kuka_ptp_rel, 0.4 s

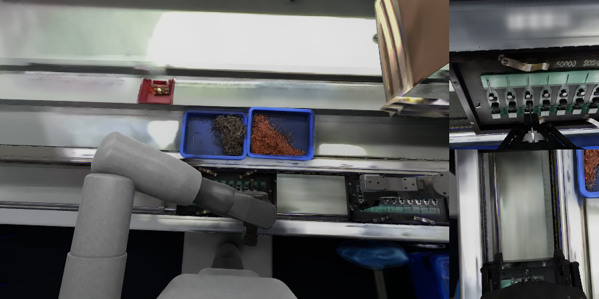R joints 9 89 -35 -92 25 -10 65, 298 -381 110, 0 48 -88, 100 1 0, 71. L joints -91 -2 123 -104 7 24 -60, 282 -56 43, 20 1 -98, -5 100 0, 2. Camera 217 8 917, 24 2 -97, 5 -100 -1

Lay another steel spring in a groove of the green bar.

R: GRIP(72.4)
L: PTP_REL {A1 3.94, A2 -2.04, A3 -0.89, A4 2.24, A5 3.70, A6 0.70, A7 -2.43}
L: GRIP(0.0)
